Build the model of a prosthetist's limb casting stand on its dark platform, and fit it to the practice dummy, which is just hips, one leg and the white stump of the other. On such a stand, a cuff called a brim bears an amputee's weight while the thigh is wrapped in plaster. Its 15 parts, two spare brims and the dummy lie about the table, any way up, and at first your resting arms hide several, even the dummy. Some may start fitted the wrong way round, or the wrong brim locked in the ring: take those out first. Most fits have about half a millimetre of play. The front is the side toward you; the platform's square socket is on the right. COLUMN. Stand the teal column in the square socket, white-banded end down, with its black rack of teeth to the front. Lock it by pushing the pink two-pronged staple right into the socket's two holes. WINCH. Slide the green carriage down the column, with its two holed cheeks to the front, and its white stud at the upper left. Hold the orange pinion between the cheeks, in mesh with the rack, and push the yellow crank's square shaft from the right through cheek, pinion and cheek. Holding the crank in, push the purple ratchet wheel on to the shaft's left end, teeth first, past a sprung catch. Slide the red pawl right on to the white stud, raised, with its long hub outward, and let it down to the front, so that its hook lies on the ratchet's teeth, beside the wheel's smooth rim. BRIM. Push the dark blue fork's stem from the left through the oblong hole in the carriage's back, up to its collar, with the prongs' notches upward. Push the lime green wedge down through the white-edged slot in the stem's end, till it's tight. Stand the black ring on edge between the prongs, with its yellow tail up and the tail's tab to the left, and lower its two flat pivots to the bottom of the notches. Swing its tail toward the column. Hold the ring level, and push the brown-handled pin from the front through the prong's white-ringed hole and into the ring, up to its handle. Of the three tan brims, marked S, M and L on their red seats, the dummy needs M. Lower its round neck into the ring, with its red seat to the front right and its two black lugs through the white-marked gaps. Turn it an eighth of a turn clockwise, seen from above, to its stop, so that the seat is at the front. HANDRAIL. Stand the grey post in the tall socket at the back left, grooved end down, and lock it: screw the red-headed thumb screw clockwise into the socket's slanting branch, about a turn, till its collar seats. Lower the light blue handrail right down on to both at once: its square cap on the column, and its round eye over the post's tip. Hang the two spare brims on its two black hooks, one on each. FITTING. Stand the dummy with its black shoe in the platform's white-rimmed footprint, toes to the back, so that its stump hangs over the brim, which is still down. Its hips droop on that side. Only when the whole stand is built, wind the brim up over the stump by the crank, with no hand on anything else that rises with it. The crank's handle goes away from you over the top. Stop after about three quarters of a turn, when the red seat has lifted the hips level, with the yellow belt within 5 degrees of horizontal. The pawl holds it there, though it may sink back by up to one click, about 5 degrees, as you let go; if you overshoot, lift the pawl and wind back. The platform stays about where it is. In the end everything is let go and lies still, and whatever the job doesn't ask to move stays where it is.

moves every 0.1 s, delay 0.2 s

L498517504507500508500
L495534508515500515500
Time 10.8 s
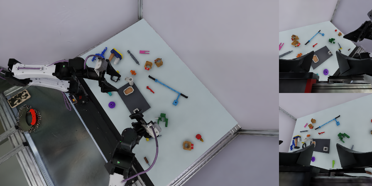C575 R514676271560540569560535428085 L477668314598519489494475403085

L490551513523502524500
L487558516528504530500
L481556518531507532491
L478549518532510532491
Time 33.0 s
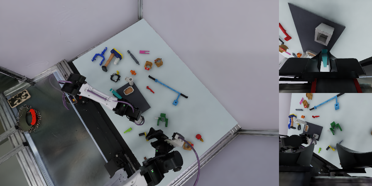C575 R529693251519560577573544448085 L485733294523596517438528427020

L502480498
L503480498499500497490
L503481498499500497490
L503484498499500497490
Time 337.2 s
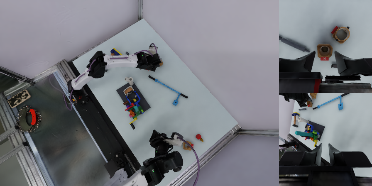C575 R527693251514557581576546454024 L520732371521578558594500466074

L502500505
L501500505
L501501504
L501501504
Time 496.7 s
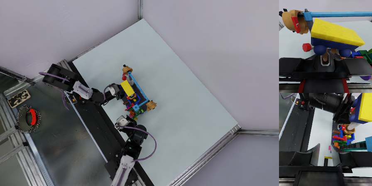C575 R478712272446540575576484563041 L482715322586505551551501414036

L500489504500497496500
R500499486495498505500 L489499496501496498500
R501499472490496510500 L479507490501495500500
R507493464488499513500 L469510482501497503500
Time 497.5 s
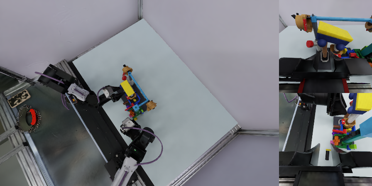C575 R483709265446541573579497561041 L475711317585501553553498415036

R534503456491512498500 L476510502502496514500
R529517465494505493500 L480511503502496515500
R521529476496498490500 L484508500501498515500
R502532491497493493500 L492501493499500511500
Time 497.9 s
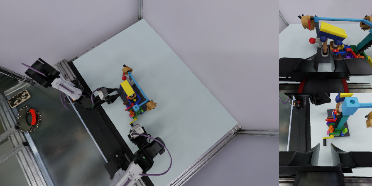C575 R496706255457546578588502548041 L469708314584505554554498416036

R490529502497493497500 L497497489498502508500
R482524504497494500500 L498503492500501507500
R480521505497495501500 L498508495501501507500
R487516502496499502500 L498510497502501506500
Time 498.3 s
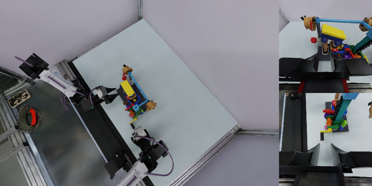C575 R498713253457549576586497551041 L467704313583511554555496417036

R493512498496501502500 L498508497502501505500
R497509497496502501500 L499505496501501503500
R497508495496501501500 L500505495501501503500
R496508494496501501500 L500503496
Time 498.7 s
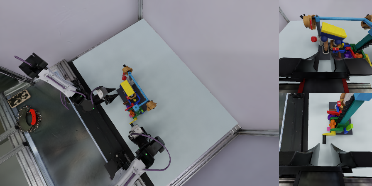C575 R495715255454549574584497554041 L467706313583514555555499417036

R495508494496501502500 L501503497
R495508494497501502500 L500504499
R496505496 L500503500
R498502498
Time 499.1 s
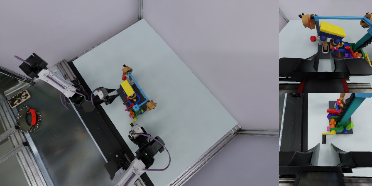C575 R495716255454550573585499553041 L467706312583515554555500416036

hold
hold
hold
hold
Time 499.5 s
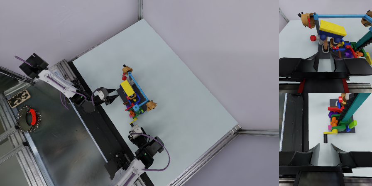C575 R494717254454551573585500553041 L467707312583515554555501416036

hold
R497506506
R494513513501498500500
R492515517
R495514519
R499509517
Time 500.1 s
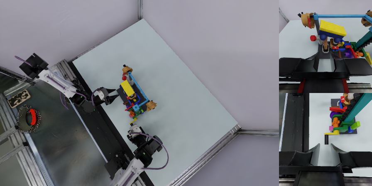C575 R492720255452551572584501555041 L467707312583515554555501416036

R502506515501503499500
R504504511501503500500
R504503508
R504503505
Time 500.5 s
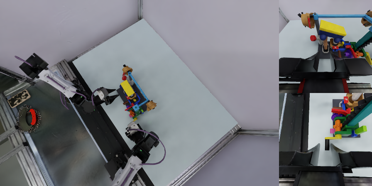C575 R489722259452550572583500556041 L467707312583515554555501416036

R503502503
R502502502
R502503501
R501503501499500500460
